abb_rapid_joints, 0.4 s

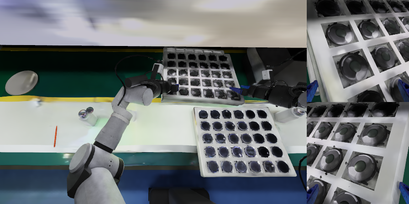R joints -28 -43 6 -76 -80 50 -111, 547 -261 131, 67 49 -55, 34 -87 -36, 103. L joints -39 38 -26 -77 70 39 94, 569 106 132, 62 -57 -54, -44 -82 36, 103. Camera 152 199 740, 44 -1 -90, 0 -100 1
T_ROB_R: MoveAbsJ [-28.0,-43.0,6.0,-76.3,-80.2,49.7,-111.0], vmax, fine, tool0;
T_ROB_R: g_MoveTo 103.4;
T_ROB_L: MoveAbsJ [-38.9,38.2,-25.9,-76.9,69.9,38.5,94.1], vmax, fine, tool0;
T_ROB_L: g_MoveTo 103.4;

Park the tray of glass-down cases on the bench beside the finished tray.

T_ROB_R: MoveAbsJ [-39.3,-44.0,6.2,-59.2,-88.2,59.9,-126.6], vmax, fine, tool0;
T_ROB_R: g_MoveTo 103.3;
T_ROB_L: MoveAbsJ [-48.3,37.6,-24.8,-60.5,86.8,47.8,116.7], vmax, fine, tool0;
